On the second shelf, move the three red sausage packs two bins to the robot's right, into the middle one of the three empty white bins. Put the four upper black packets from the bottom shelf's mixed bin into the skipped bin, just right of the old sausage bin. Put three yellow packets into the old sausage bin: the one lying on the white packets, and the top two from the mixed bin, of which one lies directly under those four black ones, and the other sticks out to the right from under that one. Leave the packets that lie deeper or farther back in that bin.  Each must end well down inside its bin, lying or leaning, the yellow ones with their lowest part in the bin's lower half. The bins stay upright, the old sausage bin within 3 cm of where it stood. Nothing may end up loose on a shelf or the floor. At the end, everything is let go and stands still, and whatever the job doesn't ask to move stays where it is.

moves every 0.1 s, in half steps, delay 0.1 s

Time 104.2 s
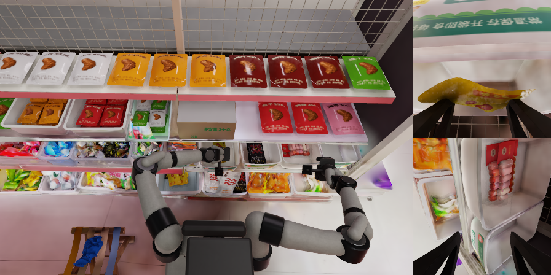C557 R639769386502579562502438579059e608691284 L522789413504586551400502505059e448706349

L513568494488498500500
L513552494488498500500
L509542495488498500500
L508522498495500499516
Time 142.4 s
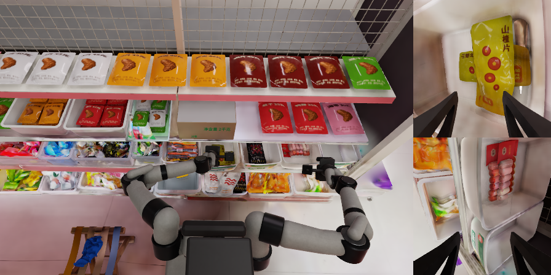C557 R638769386502579562502438579059e608691284 L518784407529582550498553415051e433727345

L485442437507496508505
L487450436506496506508
L487464443502496503511
L489470451500496504508
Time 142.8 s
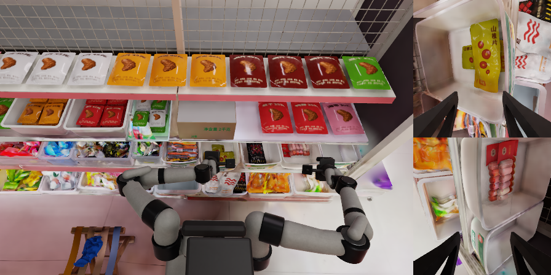C557 R638769386502579562502438579059e608691284 L516773394524580555498557418054e430723343

L490484476502498503505e499480498
L497492495e499482498
L494498506
L493502504
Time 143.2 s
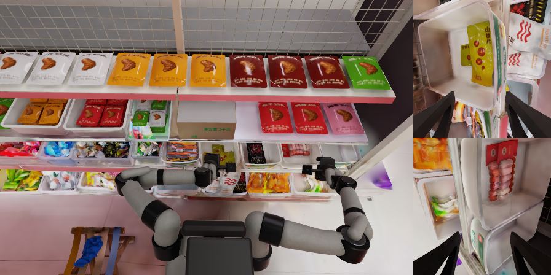C557 R638769386502579562502438579059e608691284 L515769389524580556497558418060e430721343

L494502501
L496502500
hold
hold
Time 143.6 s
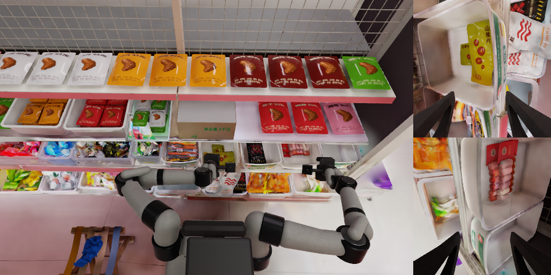C557 R638769386502579562502438579059e608691284 L515770389523580556497558418060e430721343

hold
hold
hold
hold
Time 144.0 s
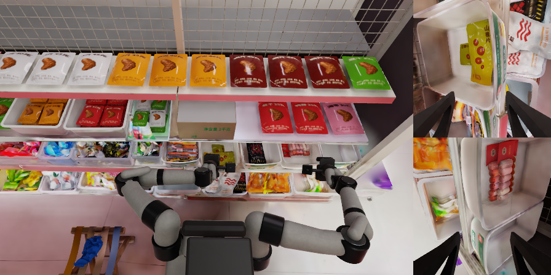C557 R638769386502579562502438579059e608691284 L515770389523580555497558418060e430721343

hold
hold
hold
hold
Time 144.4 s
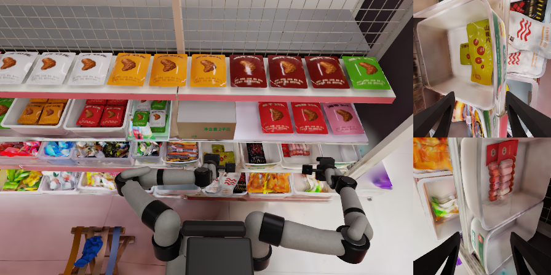C557 R638769386502579562502438579059e608691284 L515770389523580556497558418060e430721343

hold
hold
hold
hold
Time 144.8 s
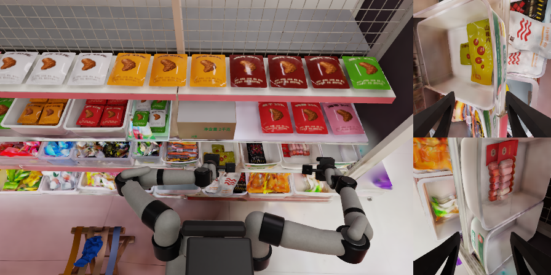C557 R638769386502579562502438579059e608691284 L515770389523580556497558418060e430721343

done
